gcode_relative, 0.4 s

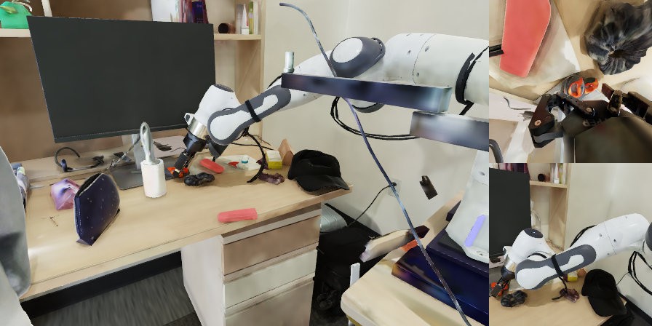R 827 278 21, 38 31 -87, -63 78 0, 87. Camera -75 752 446, 70 -61 -37, -65 -76 0

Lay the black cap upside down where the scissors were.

G91 G1 X-15.4 Y-18.0 Z36.7 A-0.2 B0.0 C0.1 S87.4
